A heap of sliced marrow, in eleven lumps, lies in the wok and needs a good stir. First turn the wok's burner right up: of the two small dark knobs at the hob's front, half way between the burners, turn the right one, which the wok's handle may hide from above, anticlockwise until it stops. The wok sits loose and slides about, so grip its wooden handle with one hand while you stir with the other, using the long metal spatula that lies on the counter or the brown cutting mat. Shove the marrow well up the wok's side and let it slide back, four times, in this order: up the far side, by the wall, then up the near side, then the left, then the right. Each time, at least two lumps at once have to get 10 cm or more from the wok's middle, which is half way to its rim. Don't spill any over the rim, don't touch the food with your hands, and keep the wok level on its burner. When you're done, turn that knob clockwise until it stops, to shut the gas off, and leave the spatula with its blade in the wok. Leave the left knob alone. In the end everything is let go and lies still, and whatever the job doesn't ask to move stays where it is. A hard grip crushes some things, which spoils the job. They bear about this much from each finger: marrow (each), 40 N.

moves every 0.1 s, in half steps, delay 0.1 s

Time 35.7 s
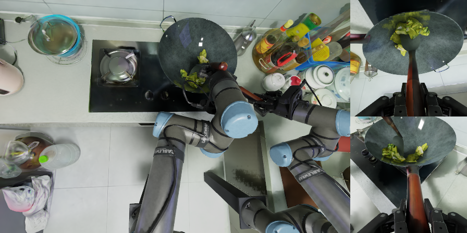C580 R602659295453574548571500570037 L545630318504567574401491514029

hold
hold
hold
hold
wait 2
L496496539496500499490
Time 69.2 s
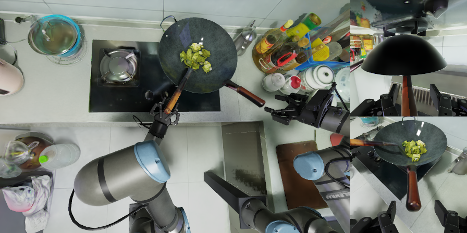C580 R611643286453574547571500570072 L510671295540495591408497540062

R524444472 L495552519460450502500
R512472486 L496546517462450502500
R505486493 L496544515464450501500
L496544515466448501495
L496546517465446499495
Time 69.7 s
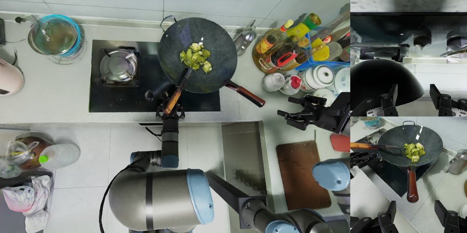C580 R616633281453574548571500570072 L509684299497530595400502496062

L497548519467442495494
L497550519469440493500
L495552521474440492500
L493552521478442491500
L489548524487454492500
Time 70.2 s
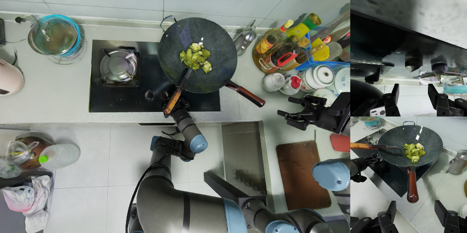C580 R616633281453574548571500570072 L507696303458553574413500451056

L487544522491466493500
L483538523495484497500
L482532525498492498500
L481526523
L483522521
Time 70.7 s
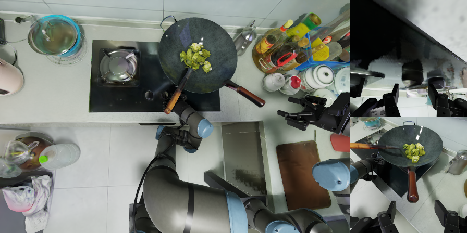C580 R616633281453574548571500570072 L504705309447559561424500435056

L490516514
L491512509
L497506505
L498502502
hold
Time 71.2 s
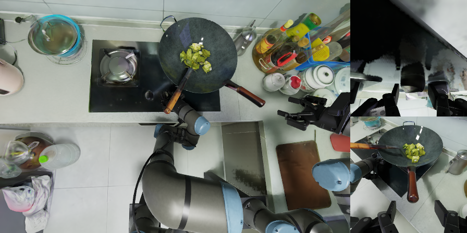C580 R616633281453574548571500570072 L502707311447559561424500435056

hold
L500500502500504500493
L500500500500506500493
L500502502500510500487
L502500502500514500493
L503500504500526500494
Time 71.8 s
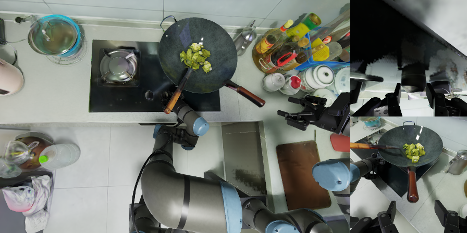C580 R616633281453574548571500570072 L502707311450559564422500438046

L503500504500536500500
L503498506500552500500
L505498505500562500500
L507496505500570500500
L507496505500570500500
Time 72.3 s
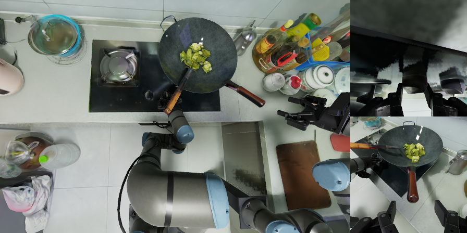C580 R616633281453574548571500570072 L503708312476559577405499470043

L509496503500570500500
L509496503502570498500
L510496502502568498500
L510496500502568500500
L510498499500568500500
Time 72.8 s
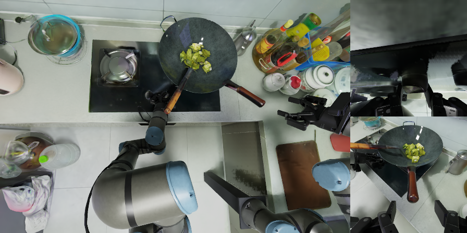C580 R616633281453574548571500570072 L504708313516559579402500520043

L512498498500570500500
L512496498500570500500
L512496496502570500500
L511496494500562500500
L509496495500552498500
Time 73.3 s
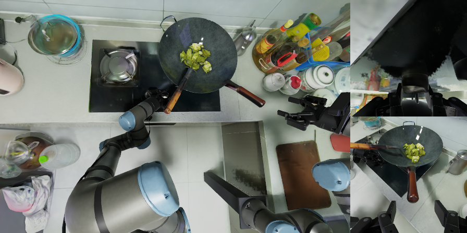C580 R616633281453574548571500570072 L506708312558559556431500572043

L506496497500534500513
L504496501502524498513
L500496502502500500512
L498496502500482500500
L494500499500452500500
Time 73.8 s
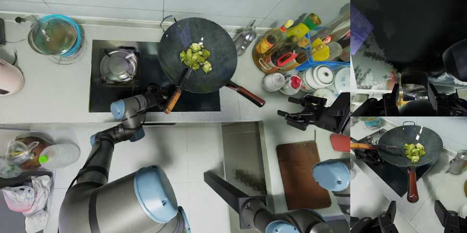C580 R616633281453574548571500570072 L507707312569558542448500585056

L494502499500438500500
L493502497500430500500
L493502497498430498500
L493502497500430498500
L493502497500428498500
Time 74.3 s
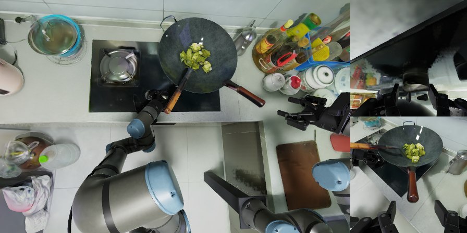C580 R616633281453574548571500570072 L505707312539559571412500548056

L493502497500430500500
L491500497500430500500
L491500495500430500500
L491498495500430500500
L495500497500444500500
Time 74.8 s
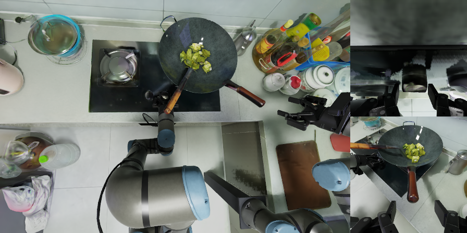C580 R616633281453574548571500570072 L503707312494559581400500493056

L498500498500458500500
L498502498500480500500
L500500498500492500500
hold
hold
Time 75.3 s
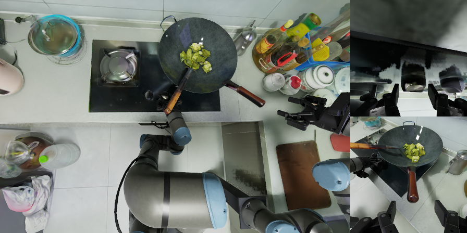C580 R616633281453574548571500570072 L502707311475559577405500470056

hold
L500502500500502500494
L500502500500504500494
L502502502500510500487
L502500502500514500493
L505500503500524500493
L505498503500530500500
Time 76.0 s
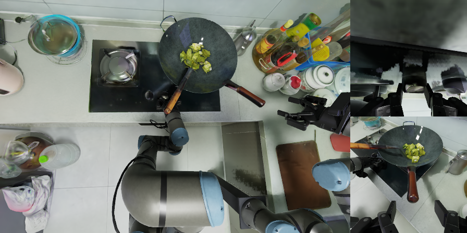C580 R616633281453574548571500570072 L503708311481559579403500476042

L505496505500546500500
L505496505500556498500
L507496505502562498500
L509496503502560500500
L509496503502562500500
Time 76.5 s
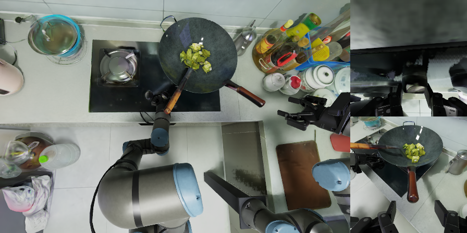C580 R616633281453574548571500570072 L503708312512559580401500515043

L509498503500562500500
L510496502500562500500
L510496500500562500500
L510496499502562500500
L510496499502562498500
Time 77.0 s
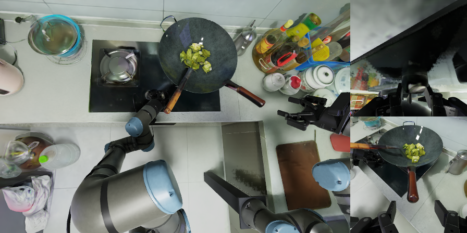C580 R616633281453574548571500570072 L505708313548559564420500560043

L510496499502552500500
L510494497500546500500
L506496499502530500514
L504496501502522500514
L502496502502510500513
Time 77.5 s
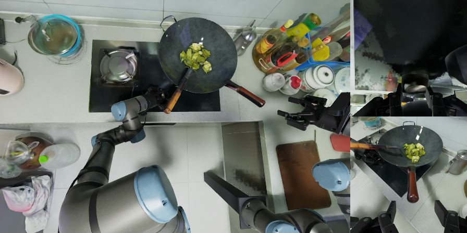C580 R616633281453574548571500570072 L507708312568559543446500584049

hold
L498496502
L498496502
L498496502
hold
